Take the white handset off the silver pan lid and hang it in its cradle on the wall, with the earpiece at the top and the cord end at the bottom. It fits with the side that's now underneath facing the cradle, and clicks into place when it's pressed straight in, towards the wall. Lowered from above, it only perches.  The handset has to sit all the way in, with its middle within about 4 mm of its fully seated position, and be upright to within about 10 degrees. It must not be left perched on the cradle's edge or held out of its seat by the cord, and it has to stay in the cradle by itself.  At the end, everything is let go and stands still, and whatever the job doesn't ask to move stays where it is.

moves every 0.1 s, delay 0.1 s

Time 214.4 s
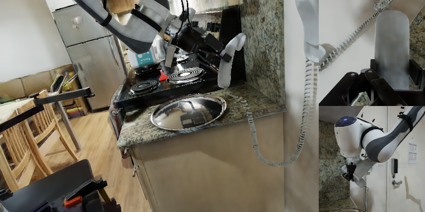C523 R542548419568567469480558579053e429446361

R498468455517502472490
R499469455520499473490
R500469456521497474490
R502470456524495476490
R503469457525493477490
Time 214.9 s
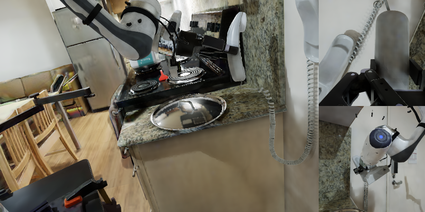C523 R546537405591537482502540592053e420438357

R504470461525493481490
R504470464523493484490
R502471471520494487490
R501472477517494489490
R500475483512496492490
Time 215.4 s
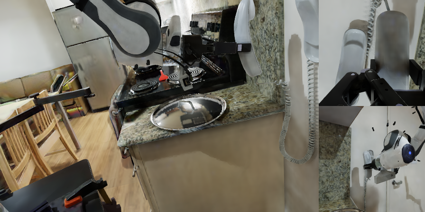C523 R549532393598521500498512599053e419434351

R500478487509497494490
R499480491505499495490e505486474
R499481494503499495490e505488477
R499482495501500496490
R499482496501500496490
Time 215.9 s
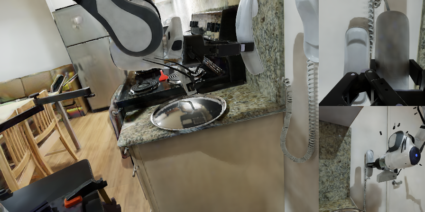C523 R550531390598518505495503600053e420431347

R500481496500500496490
R499484496500500497490
R499489496
R499494497
R499498499
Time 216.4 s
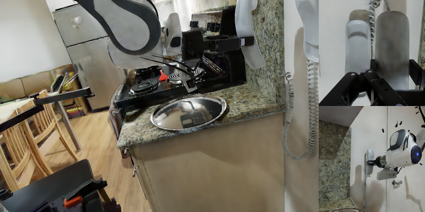C523 R550526389599515505495501600053e421429343

hold
R501502501
R501502501
R502502501
R502502501
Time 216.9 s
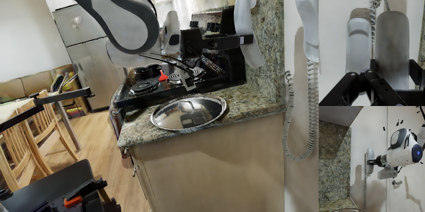C523 R549526389599515505495502600053e421429342

R502502501
R502502501
R502502501
R502502501
R502502501
R502501501
R502500501
R502500501
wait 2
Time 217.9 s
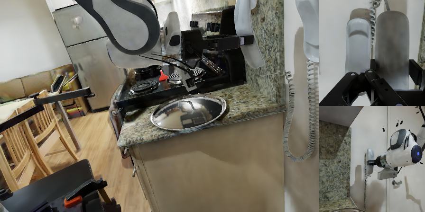C523 R549526389599515505494503600053e421429343

hold
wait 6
R501500493
R503500486
R509500475
R512501466
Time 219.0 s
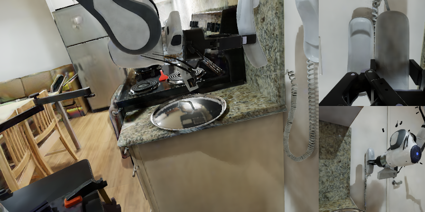C523 R551526387599514504496502600053e421429342

R519502464e515496481
R524502464e519497480
R526501474500497501490
R527498486501497501490
R525497498501496501490
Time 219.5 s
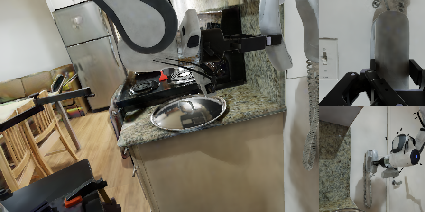C523 R558527374599514502498503600053e426429340

R523499506500496501490
R520502508500496501490
R518503508499497502490
R516504507499497502490
R515503507499497501490e516504493
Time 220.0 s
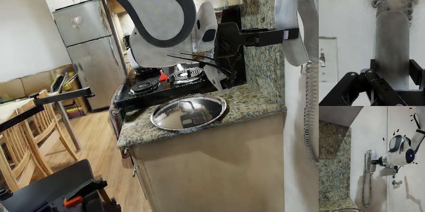C523 R567525373599514502498501600052e430431339

R515502506499497501490e516503490
R514502504499497501490
R515499502498497500490
R515499501497497500490
R517501500497498500490
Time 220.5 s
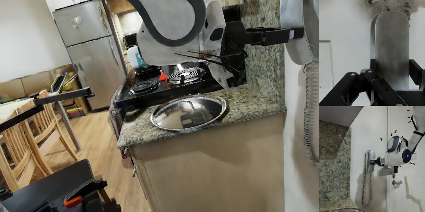C523 R570526374599514503497499600053e434432338

R520501500497498500490e517505491
R522501500497498500490e519506490
R524501500497498500490
R523502500498498500490
R520503500498498500490
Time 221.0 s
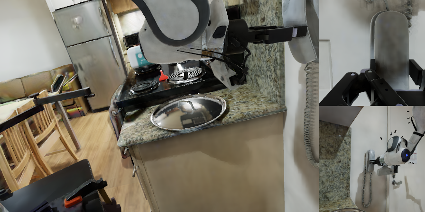C523 R572525374599515503497500600053e436432335

R517503500498498500490
R516503500498498500490e514506496
R514502500498498500490e513505493
R511501500497498500490
R509501500497498500490
